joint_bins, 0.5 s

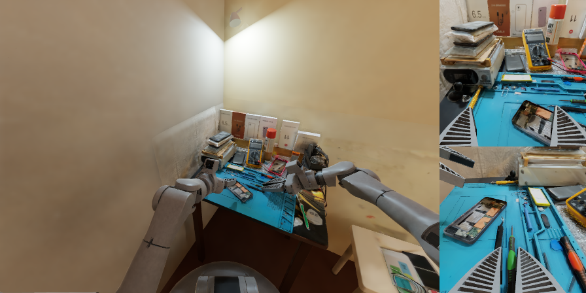R joints -44 -47 -29 -68 23 -9 59, 476 -198 22, 40 72 -57, 88 -48 0, 21. L joints 71 1 18 -123 2 61 -5, 473 16 85, 80 -32 -50, -37 -93 0, 119. Base. Camera -120 25 599, 86 0 -50, 0 -100 0

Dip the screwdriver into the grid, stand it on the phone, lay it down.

131 126 122 133 132 133 126 45 128 128 128 128 128 128 128 253 128 128 128
